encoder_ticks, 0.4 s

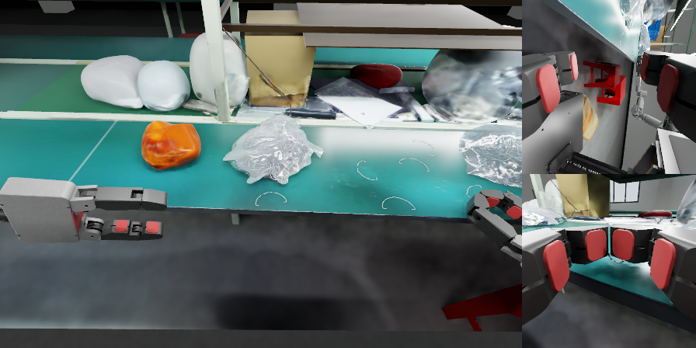R joints 94 -61 132 65 106 -74 89, 578 -588 37, 89 45 -4, 45 -89 -1, 2. L joints -94 -47 82 -96 -111 85 -16, 493 261 48, 19 -93 -33, 1 -33 94, 106. Torso joints 379. Base. Head 0 46. Camera 137 1 579, 69 0 -72, 1 -100 0
3123,1358,3552,2786,3257,1201,3064,2,978,1509,2983,955,780,3020,1867,106,379,0,0,2048,2048,2569

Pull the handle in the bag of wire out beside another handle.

3073,1328,3553,2904,3259,1262,3120,0,978,1509,2983,955,780,3020,1867,106,379,0,0,2048,2048,2569
